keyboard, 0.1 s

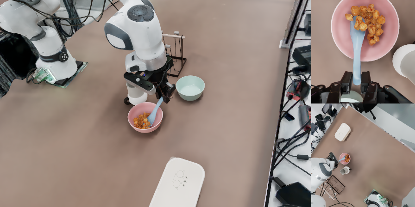R -52 660 606, 7 99 8, -77 1 64, 16. Camera 741, -9 75 66, 99 12 0

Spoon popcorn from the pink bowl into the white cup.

> r5 k1 j1 x16
